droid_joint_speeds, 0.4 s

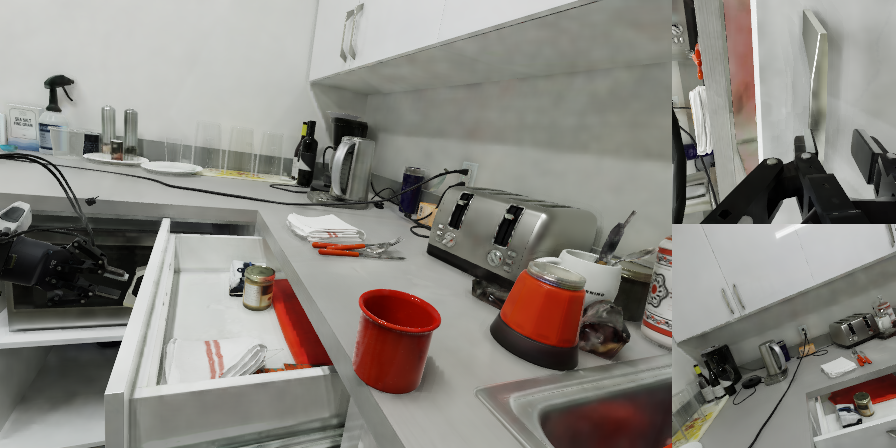R joints 28 46 11 -117 -94 103 73, 541 158 -81, 65 -68 -34, -22 26 -94, 33. Camera 124 -399 250, 91 32 -24, 37 -92 16

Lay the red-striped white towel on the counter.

[-0.16, -0.28, 0.11, 0.18, 0.74, -0.06, -0.35, 0.50]
